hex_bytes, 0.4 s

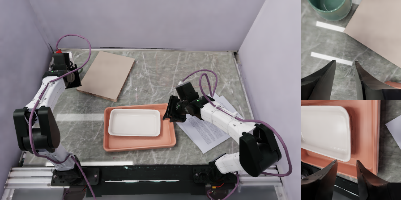R 101 857 434, -42 84 35, 89 45 -3, 36. L -357 818 593, -18 77 62, 97 3 25, 35. Camera 966, 2 85 52, 100 -2 0

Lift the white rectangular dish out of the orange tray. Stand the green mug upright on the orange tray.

7F47FE7F38077F57F895A9A070794F894760863953
